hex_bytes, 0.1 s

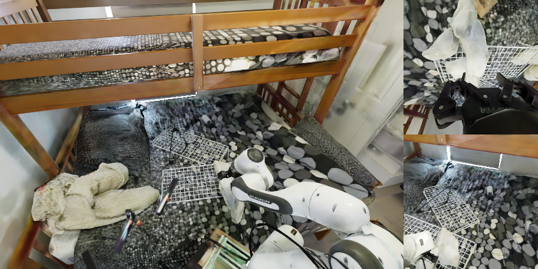R 131 877 638, -21 91 35, -97 -15 -20, 88. Camera 1192, -1 66 75, 100 2 0

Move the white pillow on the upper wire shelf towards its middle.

800800800800800800000
